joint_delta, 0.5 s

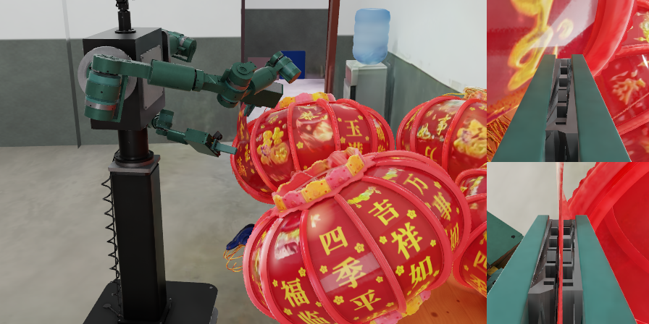R joints -14 99 34 -40 92 82 -43, 334 140 431, -36 57 -74, 93 27 -25, 3. L joints 105 101 -36 -104 -92 -48 76, 288 80 303, 94 -32 -10, -20 -78 59, 0. Camera 520 -1777 943, -10 93 -34, 99 10 0

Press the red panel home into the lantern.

R500500500500500500500497 L484483501492476491505500
